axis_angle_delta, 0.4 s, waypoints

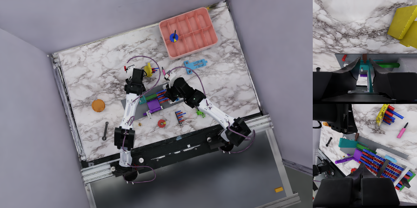R 335 -33 133, 41 62 -67, 44 -77 -45, 0. L 418 110 64, 28 3 -96, 9 -100 0, 27. Camera 228 49 1462, 5 -1 -100, -29 -96 0

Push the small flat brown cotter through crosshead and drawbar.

right position: 0.0 0.0 0.0; rotation: 0.46 -0.89 -0.08 0.1
left position: 0.0 0.1 -0.2; rotation: 0.86 0.48 0.14 0.4; gripper: 2.5
